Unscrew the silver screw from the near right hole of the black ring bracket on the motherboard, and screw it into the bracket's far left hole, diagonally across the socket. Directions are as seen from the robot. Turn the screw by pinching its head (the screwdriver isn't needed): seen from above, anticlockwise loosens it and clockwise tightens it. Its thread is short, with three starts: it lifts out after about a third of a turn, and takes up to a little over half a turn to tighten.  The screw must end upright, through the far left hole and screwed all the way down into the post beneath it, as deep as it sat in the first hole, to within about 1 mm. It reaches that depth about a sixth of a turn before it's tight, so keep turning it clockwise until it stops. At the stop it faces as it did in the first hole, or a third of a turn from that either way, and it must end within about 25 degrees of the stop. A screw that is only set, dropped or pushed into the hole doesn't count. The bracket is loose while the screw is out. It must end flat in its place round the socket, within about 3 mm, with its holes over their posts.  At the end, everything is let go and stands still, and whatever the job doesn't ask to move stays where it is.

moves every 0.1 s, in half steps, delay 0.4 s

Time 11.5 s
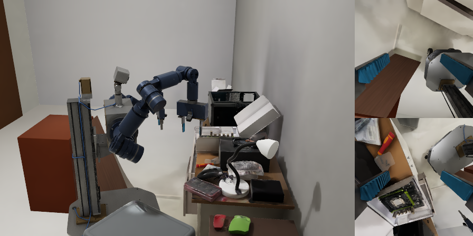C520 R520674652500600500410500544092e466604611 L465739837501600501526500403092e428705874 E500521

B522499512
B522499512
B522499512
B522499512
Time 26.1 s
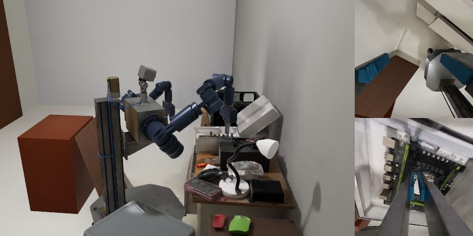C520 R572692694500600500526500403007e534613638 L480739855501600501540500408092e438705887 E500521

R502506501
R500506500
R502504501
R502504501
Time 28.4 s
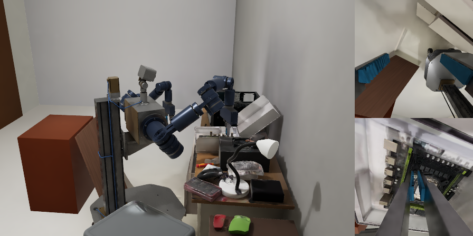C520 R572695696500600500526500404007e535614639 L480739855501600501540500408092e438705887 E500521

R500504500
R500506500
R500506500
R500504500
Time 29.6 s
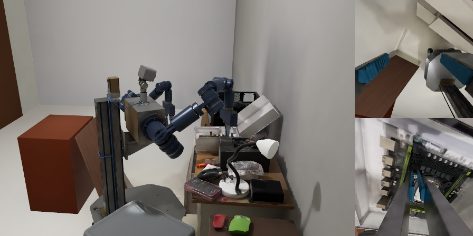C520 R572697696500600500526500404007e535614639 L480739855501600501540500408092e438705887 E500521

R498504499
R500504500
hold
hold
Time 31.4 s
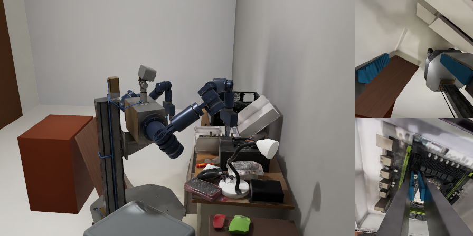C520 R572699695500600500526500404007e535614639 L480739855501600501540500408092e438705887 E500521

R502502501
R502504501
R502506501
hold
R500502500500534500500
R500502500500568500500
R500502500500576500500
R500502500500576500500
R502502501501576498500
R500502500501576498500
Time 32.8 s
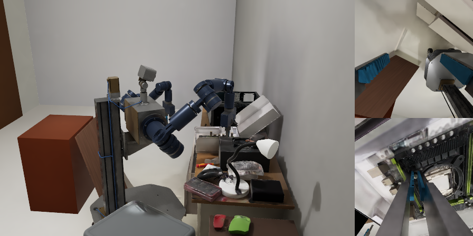C520 R572700695500600500444500417007e529611644 L480739855501600501540500408092e438705887 E500521

R499500502500576500500e503500497
R502500501500576500500
R502500501500572500500
R500500500500568500500
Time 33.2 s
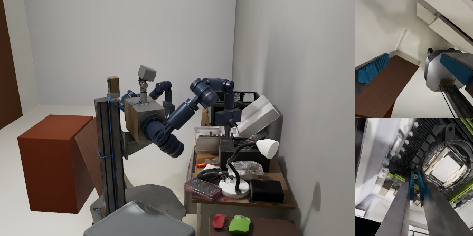C520 R572700695500600499407500463007e526610647 L480739855501600501540500408092e438705887 E500521

R500500500501554498500e505500489
R500500500501544498500e513502480
R501500498500522500500
hold
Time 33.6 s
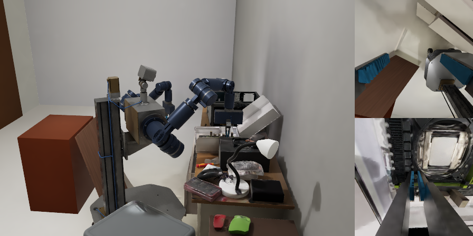C520 R572700695499600499401500517007e525610648 L480739855501600501540500408092e438705887 E500521

hold
hold
R502500501500496500500
R502500501500492500500
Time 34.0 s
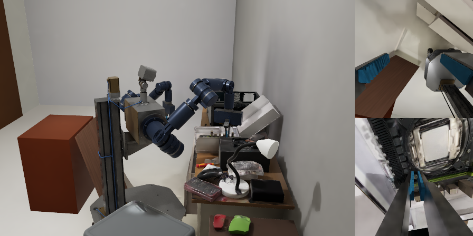C520 R572700695500600499407500536007e526610647 L480739855501600501540500408092e438705887 E500521

R500500500500490500500
R500500500500490500500e516506483
Re516506483
hold
hold
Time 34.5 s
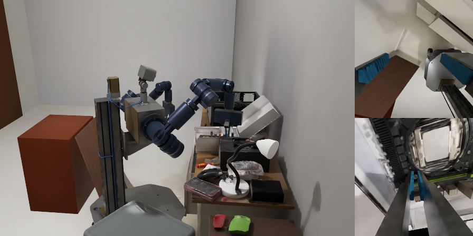C520 R572700695500600499405500532007e527610647 L480739855501600501540500408092e438705887 E500521

hold
hold
R500502500
hold
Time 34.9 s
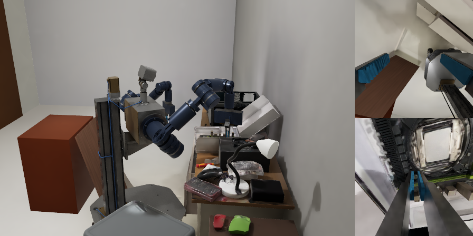C520 R573700695501600499404501529007e528611645 L480739855501600501540500408092e438705887 E500521

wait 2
R500506500
R500508500500498500500
R500504500500494500500
R500500500502494501500
R499500502500494500500
R499502502500494500500
Re508504492
R500500500
hold
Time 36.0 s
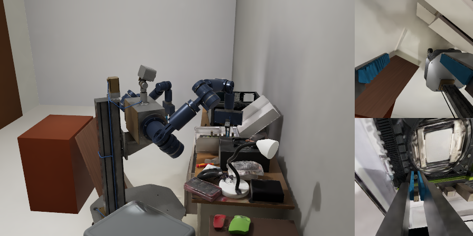C520 R573700695501600500403501525007e529611644 L480739855501600501540500408092e438705887 E500521

hold
R500500500
hold
hold
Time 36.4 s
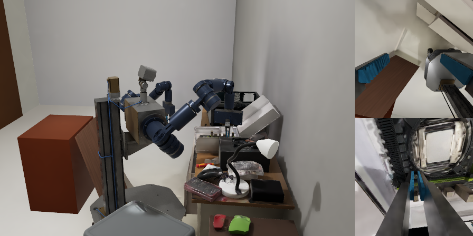C520 R573700696501600500403500524007e530611643 L480739855501600501540500408092e438705887 E500521

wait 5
R500502500500496500500
R500502500500492500500
R500500500500490500500
R500500500500490500500
R500500500500490500500
R500502500500490500500
R500502500500492500500
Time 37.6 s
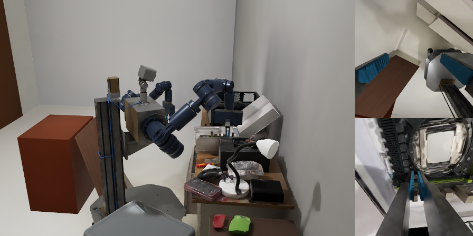C520 R573700696501600500402501520007e530611643 L480739855501600501540500408092e438705887 E500521

R500500500500492500500
hold
hold
hold
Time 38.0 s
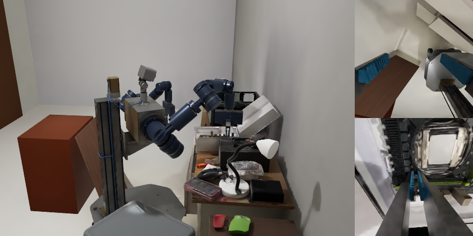C520 R573700696501600500401501512007e530611643 L480739855501600501540500408092e438705887 E500521

hold
hold
hold
hold
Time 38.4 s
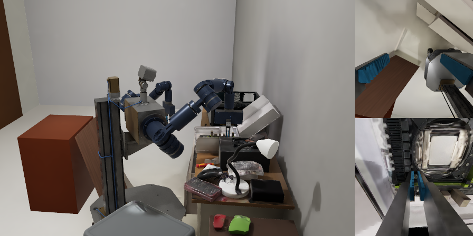C520 R573700696501600500401501511007e531611642 L480739855501600501540500408092e438705887 E500521

hold
hold
hold
hold
hold
R500498500
R500496500
R500498500500500500514
R500500500500500500507
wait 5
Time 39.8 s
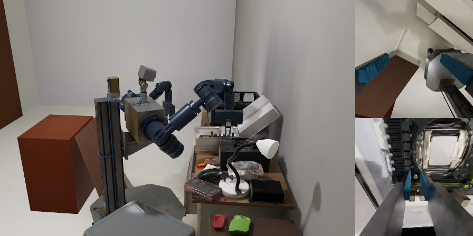C520 R573700695501600500401501511015e531611642 L480739855501600501540500408092e438705887 E500521

R500496500
R500492500
R500494500
hold
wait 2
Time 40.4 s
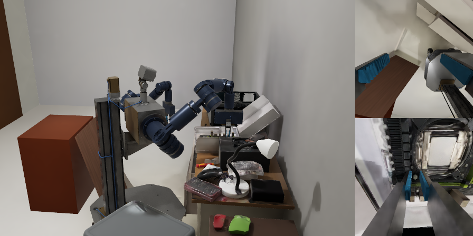C520 R573699695500600500401500511015e531611642 L480739855501600501540500408092e438705887 E500521

R500500500500500500495
R500500500500500500495
R500502500500500500494
R500502500500500500495
R500500500500500500495
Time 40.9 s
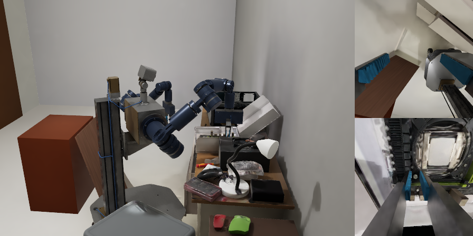C520 R573699695500600500401500511011e531611642 L480739855501600501540500408092e438705887 E500521

R500500500500500500495
R500500500500500500495
R500500500500508500505
R500500500500516500500
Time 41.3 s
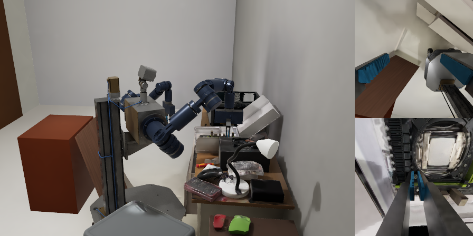C520 R573699695500600500401500511007e531611643 L480739855501600501540500408092e438705887 E500521

R500500500500518500500
R500500500500518500500
R500500500500518500500
R500500500500516500500
R500500500500512500500
R500500500500512500500
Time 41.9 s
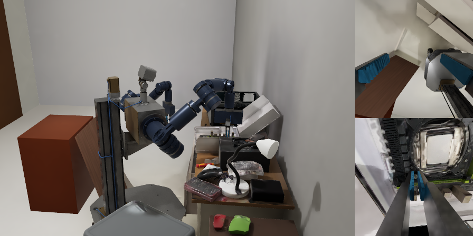C520 R573699695500600500403500523007e530611643 L480739855501600501540500408092e438705887 E500521

R499500502500512500500
R500500500500512500500
R500500500500500500500
R500500500500500500500
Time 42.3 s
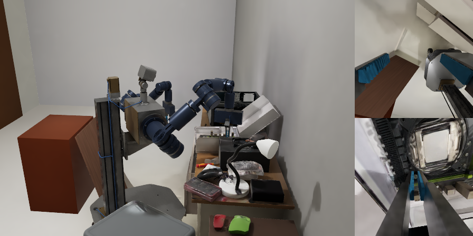C520 R573699695500600500406500533007e529611644 L480739855501600501540500408092e438705887 E500521

hold
hold
R500500500500500500514
R500500500500500500508
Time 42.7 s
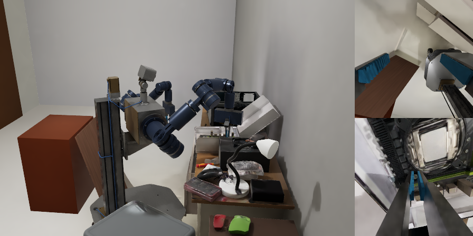C520 R573699695500600499407500536007e529611644 L480739855501600501540500408092e438705887 E500521

hold
hold
hold
hold
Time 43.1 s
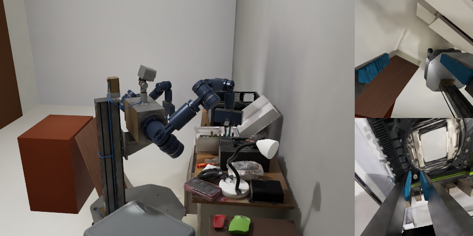C520 R572699695500600499407500537017e529611644 L480739855501600501540500408092e438705887 E500521

hold
R500488500
R500476500
R491454491500500500513
R481436483500500500513
R468426473500500500526
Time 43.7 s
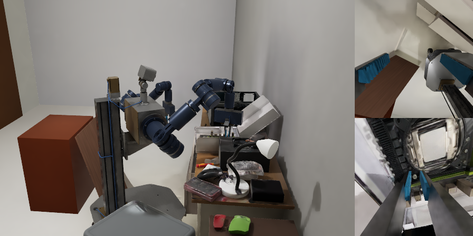C520 R573698695500600499407500537015e528610644 L480739855501600501540500408092e438705887 E500521

R458422462500500500522
R462436463500500500526
R467454470500500500519e480488461
R482478486500500500505e494496473
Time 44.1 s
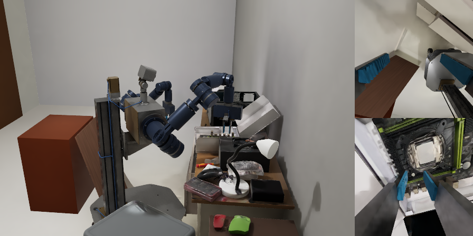C520 R569687692500600499407500537044e524608641 L480739855501600501540500408092e438705887 E500521

R495494496
hold
hold
hold
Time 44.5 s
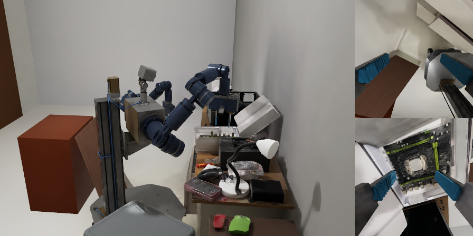C520 R562676686500600500407500537070e520605635 L480739855501600501540500408092e438705887 E500521

hold
hold
hold
hold
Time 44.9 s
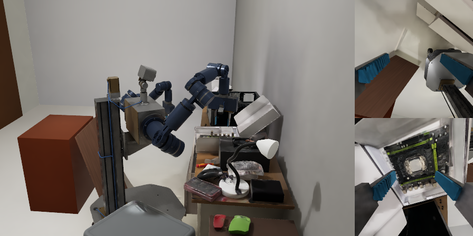C520 R562676686500600500407500537070e519605635 L480739855501600501540500408092e438705887 E500521

hold
hold
hold
hold
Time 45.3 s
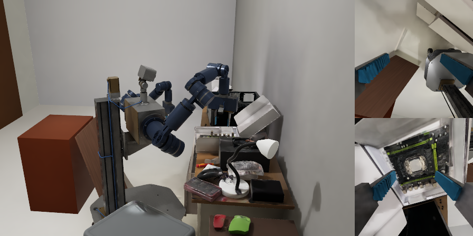C520 R562676686500600500407500537070e519605635 L480739855501600501540500408092e438705887 E500521

hold
hold
hold
hold
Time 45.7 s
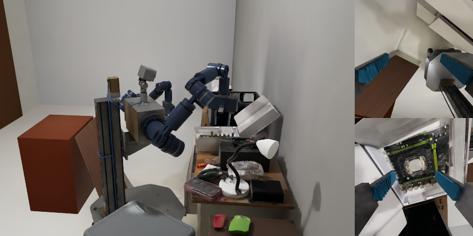C520 R562676686500600500407500537070e519605635 L480739855501600501540500408092e438705887 E500521

done
